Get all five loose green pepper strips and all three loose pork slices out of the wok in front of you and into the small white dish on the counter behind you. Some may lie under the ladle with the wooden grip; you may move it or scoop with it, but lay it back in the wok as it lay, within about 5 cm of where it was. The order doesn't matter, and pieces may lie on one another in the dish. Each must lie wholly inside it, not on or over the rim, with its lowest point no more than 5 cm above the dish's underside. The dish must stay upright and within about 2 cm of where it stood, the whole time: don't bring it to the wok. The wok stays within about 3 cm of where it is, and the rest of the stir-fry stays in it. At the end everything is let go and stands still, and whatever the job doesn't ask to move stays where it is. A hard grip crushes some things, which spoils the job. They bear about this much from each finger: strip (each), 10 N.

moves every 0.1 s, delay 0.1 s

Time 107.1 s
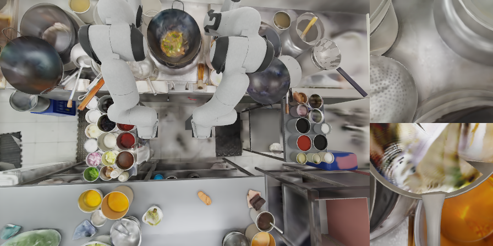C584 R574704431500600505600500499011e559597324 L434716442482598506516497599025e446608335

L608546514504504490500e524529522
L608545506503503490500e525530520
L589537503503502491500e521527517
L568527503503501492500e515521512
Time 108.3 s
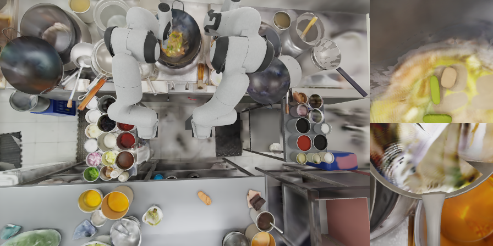C584 R574704431500600505600500499011e559597324 L480734442500600509519492598025e455619343

L500502502
hold
hold
hold
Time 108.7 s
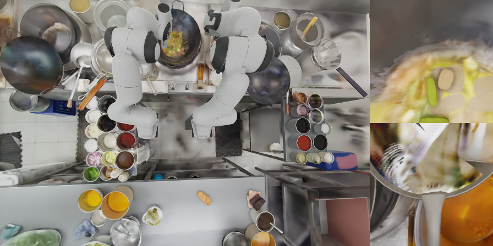C584 R574704431500600505600500499011e559597324 L480734443500600510519490598025e455620343

hold
hold
hold
hold
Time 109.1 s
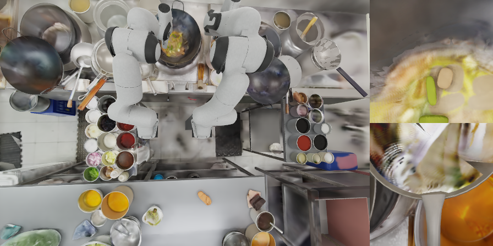C584 R574704431500600505600500499011e559597324 L480734443499599510520490598025e456620343

hold
L499514501
L500529503
L500540504
L500538505
L501535506
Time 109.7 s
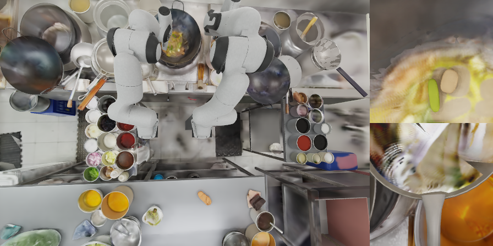C584 R574704431500600505600500499011e559597324 L480742443499600509519491598025e456624345

L501529507
L501523507
L501520507
L501516506
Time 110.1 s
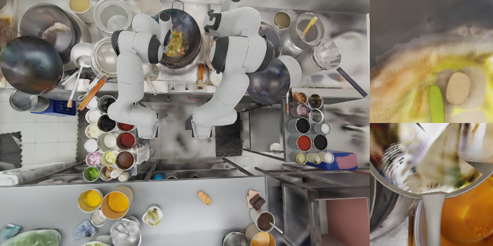C584 R574704431500600505600500499011e559597324 L480750444499600509519491598025e457629348

L501514505
L501512505
L501511505
L501511504
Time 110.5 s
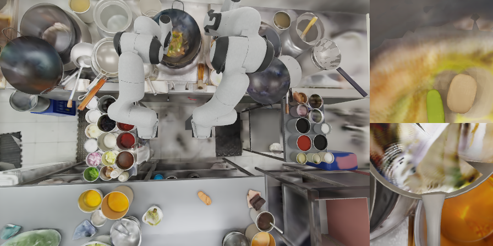C584 R574704431500600505600500499011e559597324 L480754444499600509519491598025e457633350

L501511504
L500508503
L500505503
L500502503
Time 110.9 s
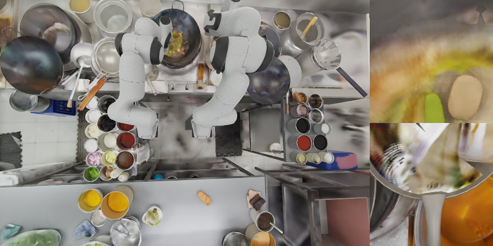C584 R574704431500600505600500499011e559597324 L480757445499600509519491598025e457635351

L500501503
L500500502
hold
hold
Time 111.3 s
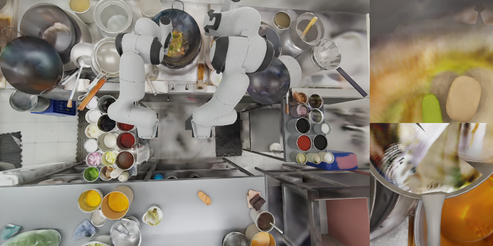C584 R574704431500600505600500499011e559597324 L480757445500600510519491598025e457635351

hold
L500502501
L500501501501500500484
L500501500501500500484
L500500500500500500494
hold
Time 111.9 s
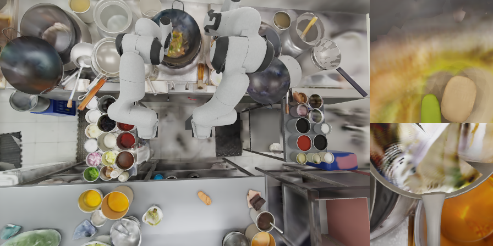C584 R574704431500600505600500499011e559597324 L480757446500599510519490598007e457636351

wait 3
L500484497
L500467496
L500451495
L499438493
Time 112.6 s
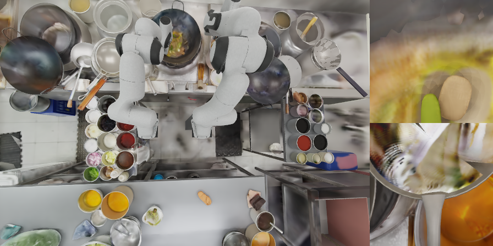C584 R574704431500600505600500499011e559597324 L480754447500599512519488597007e457633350

L499431488
L498430484
L499448482497500500500
L499467482497500500500
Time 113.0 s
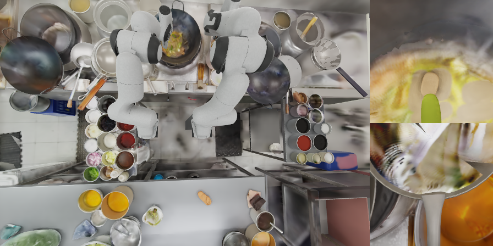C584 R574704431500600505600500499011e559597324 L480736449499599513519487597007e456625346

L499484482497500500500
L499494484497500499500
L499497485497500499500
L500495488
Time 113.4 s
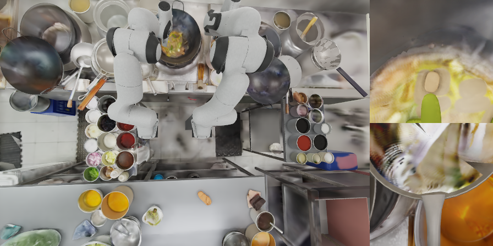C584 R574704431500600505600500499011e559597324 L480734447499599512519488597007e456621344

L500493490
L500492493
L499493496
L499496498
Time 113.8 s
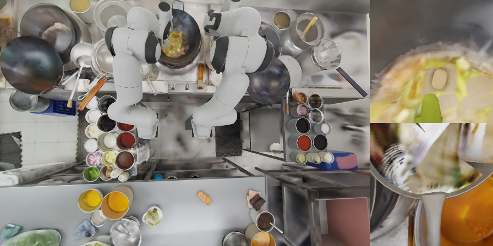C584 R574704431500600505600500499011e559597324 L480732444499599511519489598007e456619343

hold
L500502501
L501503501
L501503502
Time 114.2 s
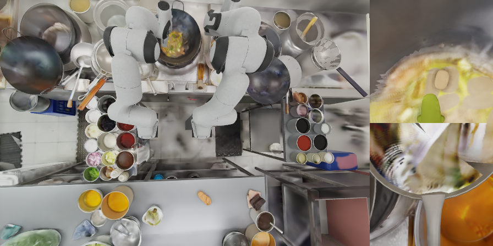C584 R574704431500600505600500499011e559597324 L480731444499599510519490598007e455618342

L501503502
L501502502
L501502503
L501502503
L501502503
L492499504500500501500e500501501
L465490508500500505500e494495498
L424475511501499509500e486486492
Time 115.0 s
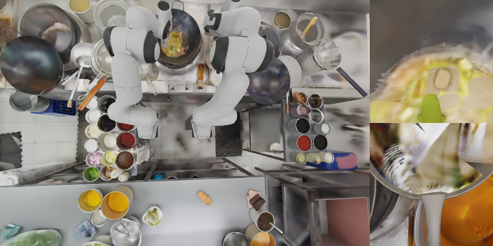C584 R574704431500600505600500499011e559597324 L479732444499599510518490598007e454618342

L374454511501497514500e476475484
L393456507501498512500e479475484
L364438494499496515500e473465475
L409453488499498511500e483472478
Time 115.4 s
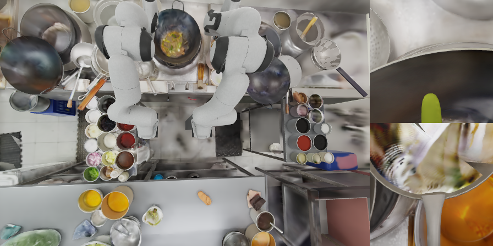C584 R574704431500600505600500499011e559597324 L445721449488599511515491598007e448614340

L371437471497495514500e478463468
L407452472498497511500e485471473
L361432449496493513500e476462461
L399448456496495510500e482469467
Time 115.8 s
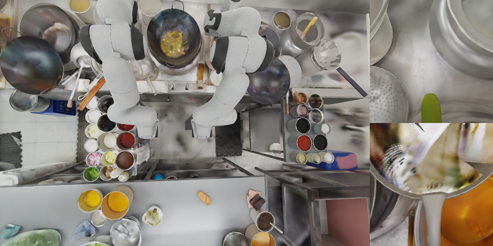C584 R574704431500600505600500499011e559597324 L410707443477597507510495599007e441606333

L359428424494491511500e475462453
L401446438495494508500e482470461
L368430400493489507500e477464445
L410449421495492504500e484472456
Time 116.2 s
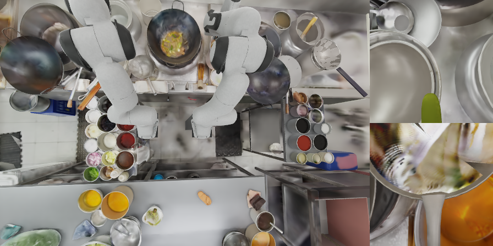C584 R574704431500600505600500499011e559597324 L372689425468595499500501600007e435599324

L383438379494488503500e480467439
L422456407496492501500e487475452
L405450363494488499500e484472435
L440466397496492498500e490479449
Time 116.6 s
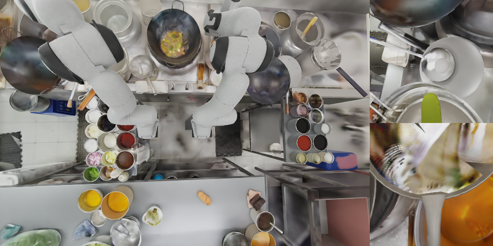C584 R574704431500600505600500499011e559597324 L339673395467594490487506599007e429592311

L430465356495488495500e488478432
L458477395497492495500e493484447
L454479357497489492500e492484432
L474487397499493494500e497488447
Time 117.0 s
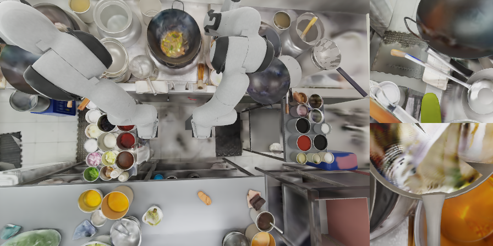C584 R574704431500600505600500499011e559597324 L319665358475595482475512596007e425587297

L475492365500491490500e498490434
L485499347502490487500e501492425
L494502381502492489500e502495438
L505510381504493487500e503498433
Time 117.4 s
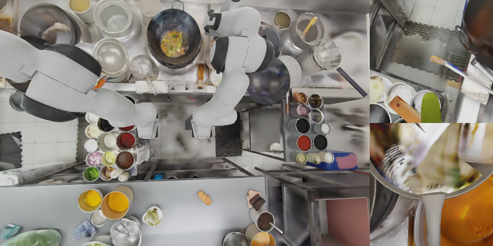C584 R574704431500600505600500499011e559597324 L309663315488597479465516592007e424585282

L516517398505494487500e505501436
L519521412505496488500e505503443
L517519436505498491500e505503454
L513513465504500495500e504503467
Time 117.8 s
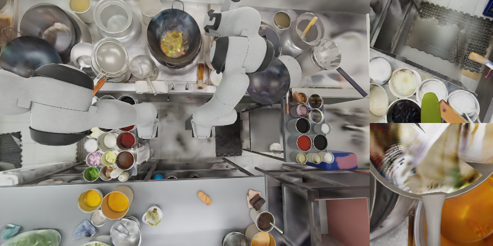C584 R574704431500600505600500499011e559597324 L312667289500598482460516590007e424585269

L508507486
L505503497
L502502499
L502502499
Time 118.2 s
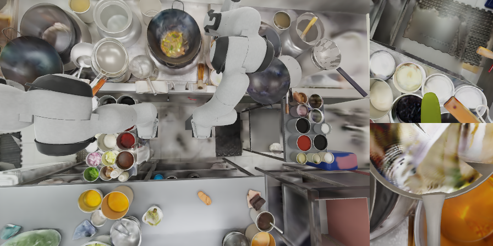C584 R574704431500600505600500499011e559597324 L314669283504599487460514591007e425585264

L502502498
L502501498
L502501499
hold
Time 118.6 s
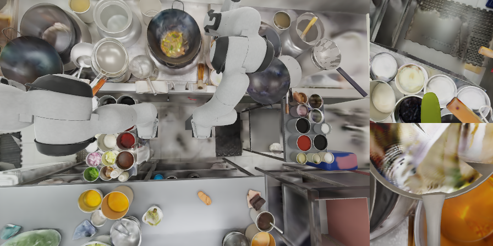C584 R574704431500600505600500499011e559597324 L315669283503599484462516591007e425585263

hold
L497497493501497501500e500501495
L488489473503496503500e501502489
L477477440506493506500e503504477
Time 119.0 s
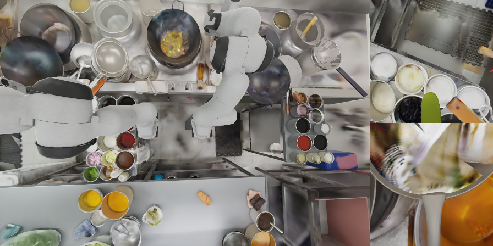C584 R574704431500600505600500499011e559597324 L315669282503599485462515591007e426585261

L468464397509490510500e507508461
L467456351512487513500e513513445
L477464379510491511500e512512454
L489468352511489513500e517517445
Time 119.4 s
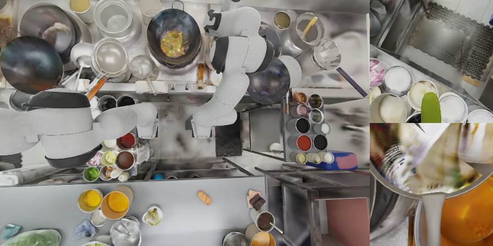C584 R574704431500600505600500499011e559597324 L307660247496600492448505585007e428588251

L495479403508494510500e513513462
L508481360507490512500e518519456
L507484398504494510500e513513470
L531491344503488512500e522522459
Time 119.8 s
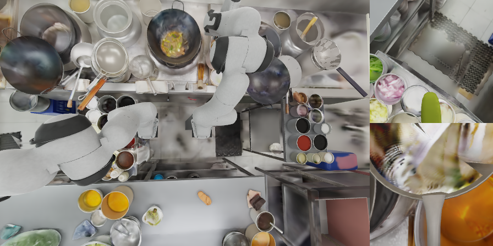C584 R574704431500600505600500499011e559597324 L310658210490599499439494579007e433593237

L525492385502492510500e518517469
L558506337502487511500e527528458
L543503382501491510500e521522469
L583521342500486509500e530533460
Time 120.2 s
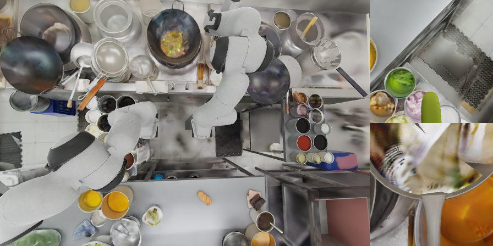C584 R574704431500600505600500499011e559597324 L326663169485599501429488569007e439600226

L561512387499491508500e523525471
L606533355498487506500e532536465
L577520396498491506500e523526476
L624542375497487503500e532537472
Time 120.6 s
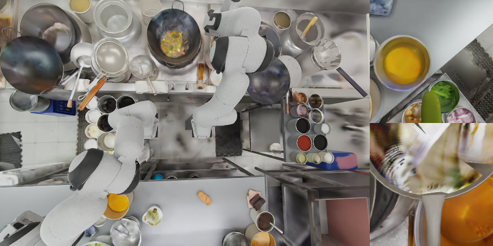C584 R574704431500600505600500499011e559597324 L354677132483599501420486559007e447609216

L589524411496491503500e524527481
L634545398495488500500e532536478
L596524427495492501500e523526486
L636543422495490498500e530534485
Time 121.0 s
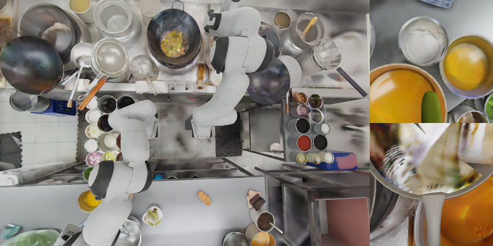C584 R574704431500600505600500499011e559597324 L389696108487599501413488548007e456619209

L597522443495494500500e522524490
L630537442495492496500e527531490
L592517456494495498500e519521494
L616527459494494495500e523526494
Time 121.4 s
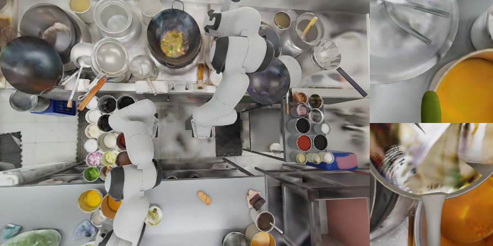C584 R574704431500600505600500499011e559597324 L423715098493600504409492540007e463629205

L624530466495494494500e525528496
L597514471494496496500e519520498
L589510475494497497500e518518499
L564496477493498498500e512511500
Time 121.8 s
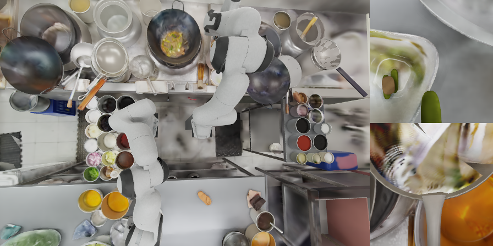C584 R574704431500600505600500499011e559597324 L453731095499600506407497535007e469637204

L542484477493499498500e506504501
L525474476492500500500
L515468477492501501500
L513466478492501501500
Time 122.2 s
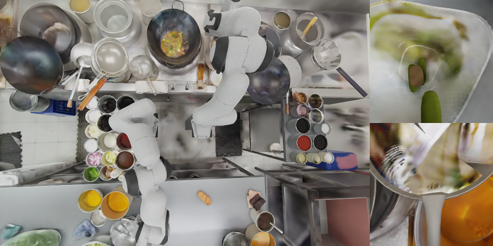C584 R574704431500600505600500499011e559597324 L460735095501600507406498534007e471640203

L513467478492501501500
L512467479492501501500
L511470482493500501500
L508478489496500501500
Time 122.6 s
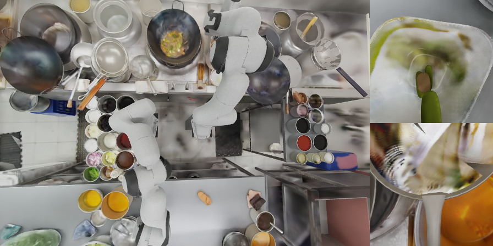C584 R574704431500600505600500499011e559597324 L462730091501600502406500535007e471640203

L504488497
L501496502
L499501505
L498503505
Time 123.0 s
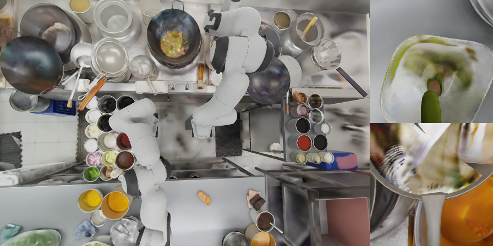C584 R574704431500600505600500499011e559597324 L464726089501600499406501535007e471639203

L497503505
L498502504
L499501503
hold
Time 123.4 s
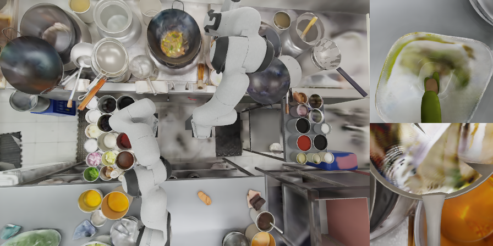C584 R574704431500600505600500499011e559597324 L463727090500600500406499535007e472639204

hold
hold
L500498500
hold
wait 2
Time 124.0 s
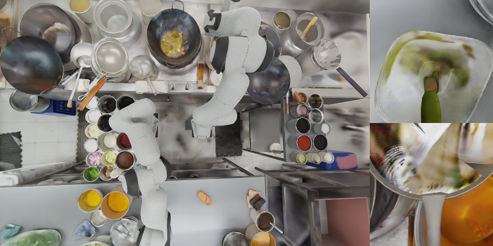C584 R574704431500600505600500499011e559597324 L463727090500600500406499535007e472639204

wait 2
L499515498
L499530496
L499534494
L499546491
L499552488
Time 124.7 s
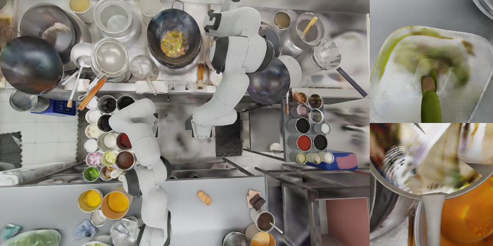C584 R574704431500600505600500499011e559597324 L463733091498600502406498535007e472642203

L499546486
L500549485498500497500
L501551485498500497500
L502544486498501496500
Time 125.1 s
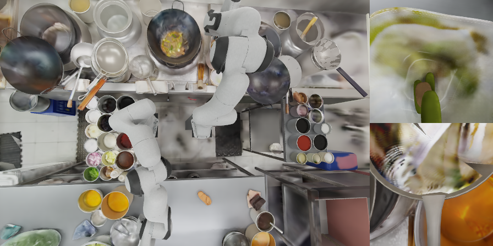C584 R574704431500600505600500499011e559597324 L462745091497600502406497534007e471648201

L503536487498501496500
L503526487498501496500
L504516487497501496518
L504511488497501496518e495519496
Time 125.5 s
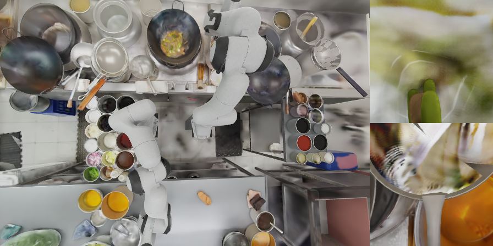C584 R574704431500600505600500499011e559597324 L461752090497600502406496535011e470654200

L504508489498501496510
L503508490498500497500
L502509491
L502509492
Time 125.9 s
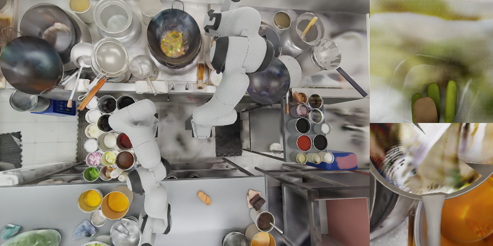C584 R574704431500600505600500499011e559597324 L462752089499600501407498536026e470655199

L502508493
L502505494
L502482495
L502460497
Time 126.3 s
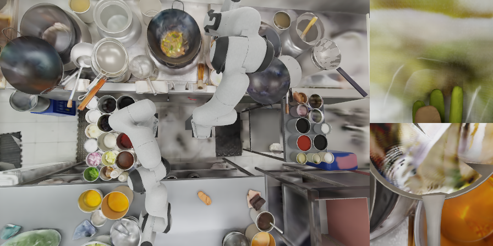C584 R574704431500600505600500499011e559597324 L462755088499600500407499536026e470658199

L502442501
L504431507
L506426514502500498500
L506427521503500498500
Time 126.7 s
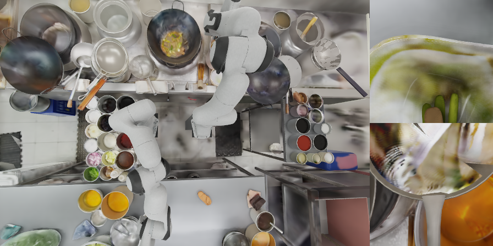C584 R574704431500600505600500499011e559597324 L462740084499600497406500535026e470652200

L504447524504500499500
L501468524504500500500
L499486523504500500500
L497496521504500501500
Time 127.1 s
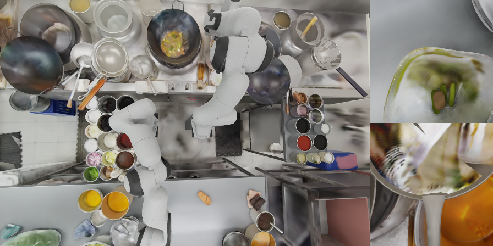C584 R574704431500600505600500499011e559597324 L464727085501600497406502535026e472644202

L497499519504500501500
L498496517503500501500
L499495515
L498496513
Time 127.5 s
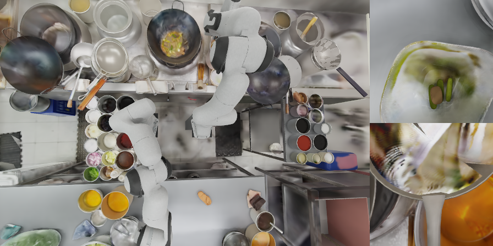C584 R574704431500600505600500499011e559597324 L464727087500600498406501534026e472642203

L495500511
L494505508
L494507504
L497507501
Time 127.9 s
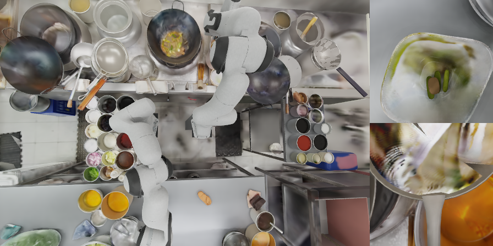C584 R574704431500600505600500499011e559597324 L463726090500600500406500535026e473638205

L499504497
L500501495
L500500494
L499500495
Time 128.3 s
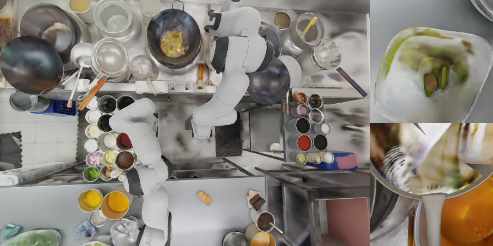C584 R574704431500600505600500499011e559597324 L463727091500600500406500535026e473638205

L500500496
L500500496
L500500497
L500500497
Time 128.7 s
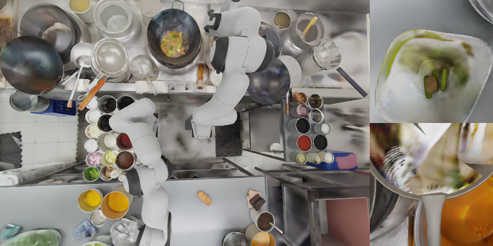C584 R574704431500600505600500499011e559597324 L463726090500600500406501535026e473638204

L500501498
L500502499
L500502500
L500503500
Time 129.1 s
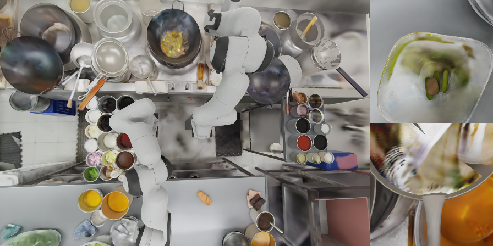C584 R574704431500600505600500499011e559597324 L463726090501600499406501535026e473638204

L500502500
hold
hold
hold
hold
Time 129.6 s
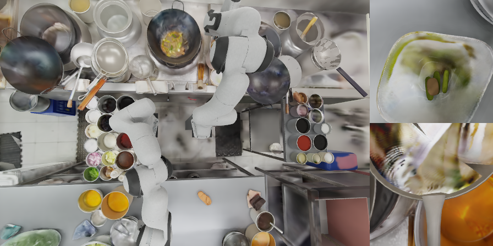C584 R574704431500600505600500499011e559597324 L463727090500600499406501535026e472639204

L489494499500501501500e498498500
L462481499499504503500e492491500
L421460500498510506500e484480501
L373434507496516509500e473466504
L395443512498514506500e477467506
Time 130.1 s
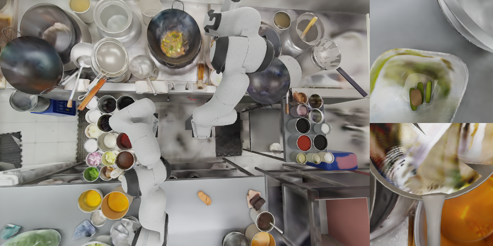C584 R574704431500600505600500499011e559597324 L451722087495600497408496539026e470638204

L368425531497519505500e471454512
L414446531499514501500e482461513
L377427554498520503500e476451520
L414448547499515501500e484461518
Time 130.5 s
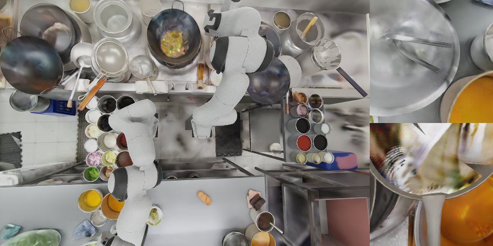C584 R574704431500600505600500499011e559597324 L408700091484599494418490556026e460629204

L369426579497523502500e474449526
L408447565498517499500e481459523
L369429607496526499500e471448533
L411451585497519497500e479458528
